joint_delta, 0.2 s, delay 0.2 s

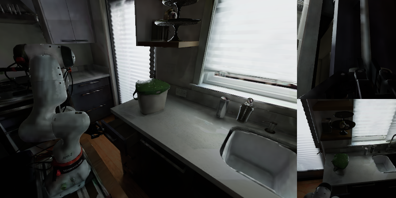R joints 65 19 11 -157 -64 103 69, 238 141 -77, 72 -61 -33, -44 -4 -89, 15. Camera 5 -587 541, 61 66 -44, 73 -68 -1

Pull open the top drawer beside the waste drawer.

R514483527488546506501486
